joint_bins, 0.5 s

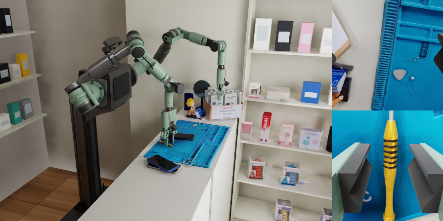R joints 36 86 -49 -87 143 47 85, 396 -150 24, 1 0 -100, -39 -92 0, 30. L joints -52 97 -94 58 -13 79 -26, 597 235 190, 0 -1 -100, 11 -99 1, 73. Camera 937 -1676 804, -32 88 -34, 94 34 0

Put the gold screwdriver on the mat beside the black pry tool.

125 129 127 128 127 125 129 68 128 128 128 128 128 128 128 255
